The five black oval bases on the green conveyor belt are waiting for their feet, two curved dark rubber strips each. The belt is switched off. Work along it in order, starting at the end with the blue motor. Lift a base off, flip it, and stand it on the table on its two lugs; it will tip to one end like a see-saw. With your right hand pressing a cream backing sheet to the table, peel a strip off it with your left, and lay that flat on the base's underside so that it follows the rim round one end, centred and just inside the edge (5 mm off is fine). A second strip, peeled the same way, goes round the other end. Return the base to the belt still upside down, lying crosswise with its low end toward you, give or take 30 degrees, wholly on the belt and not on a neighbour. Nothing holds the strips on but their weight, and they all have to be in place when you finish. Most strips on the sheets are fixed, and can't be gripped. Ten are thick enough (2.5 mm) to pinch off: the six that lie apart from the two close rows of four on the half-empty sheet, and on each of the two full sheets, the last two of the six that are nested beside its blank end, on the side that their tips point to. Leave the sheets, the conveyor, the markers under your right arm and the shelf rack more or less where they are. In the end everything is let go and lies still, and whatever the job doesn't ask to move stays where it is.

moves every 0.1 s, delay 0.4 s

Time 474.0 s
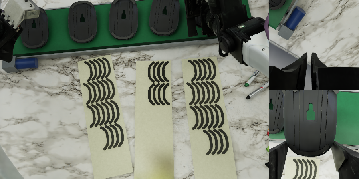C567 R532684378491561579599499512079 L404677350519597516567499426010

R511530512
R503531507
R501525506
R500518506
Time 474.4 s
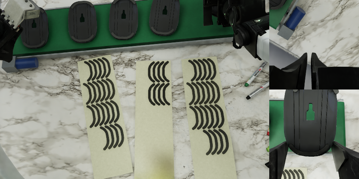C567 R542683385496556583600500504079 L404677350519597516567499426010

R499513506
R499513506
R499514506
R500517505
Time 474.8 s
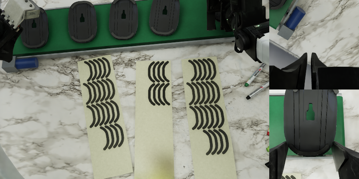C567 R545691385498557582600499503079 L404677350519597516567499426010

R500518504
R500516503
R500512503
R500508503
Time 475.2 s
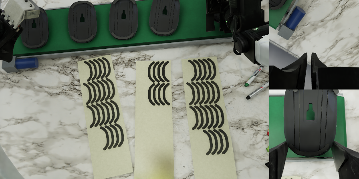C567 R545693386497556583600500504079 L404677350519597516567499426010

R500506503
R500507503
R501507502
R501506501
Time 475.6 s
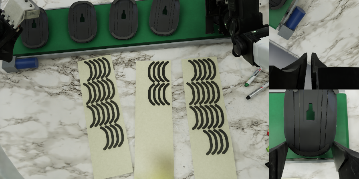C567 R545696386497556583600500504079 L404677350519597516567499426010

R501503501
hold
R501498501
hold
